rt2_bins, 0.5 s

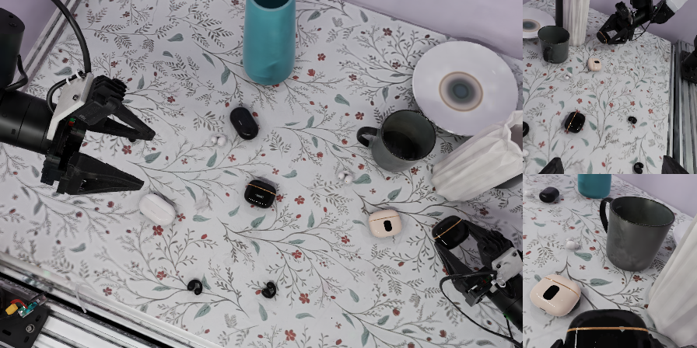R 383 -269 70, 55 76 -35, 83 -54 12, 54. L 277 177 276, 16 -88 -46, -92 -30 25, 65. Camera 185 -14 757, 25 10 -96, 37 -93 0

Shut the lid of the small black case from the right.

0 131 113 121 124 143 127 120 128 123 126 125 109 106 73
